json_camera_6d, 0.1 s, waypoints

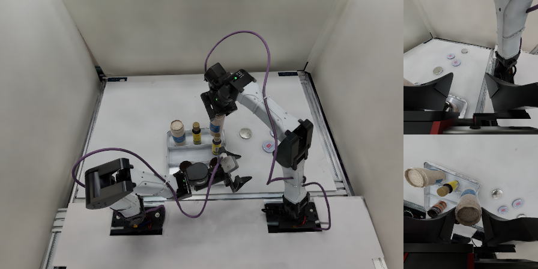R 65 -77 905, -19 16 97, 91 -34 24, 59. L 150 118 820, 93 -33 18, 37 79 -48, 85. Camera 950, -2 -51 -86
{"right": {"position": [0.065, -0.077, 0.905], "rotation": [-0.371, -0.925, 0.084, 0.909, -0.343, 0.238], "gripper": 0.059}, "left": {"position": [0.150, 0.118, 0.820], "rotation": [-0.016, -0.510, -0.860, 0.373, 0.795, -0.478], "gripper": 0.085}}

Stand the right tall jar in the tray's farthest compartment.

{"right": {"position": [0.060, -0.071, 0.925], "rotation": [-0.352, -0.933, 0.079, 0.925, -0.333, 0.185], "gripper": 0.017}, "left": {"position": [0.150, 0.118, 0.820], "rotation": [-0.021, -0.513, -0.858, 0.368, 0.794, -0.483], "gripper": 0.086}}
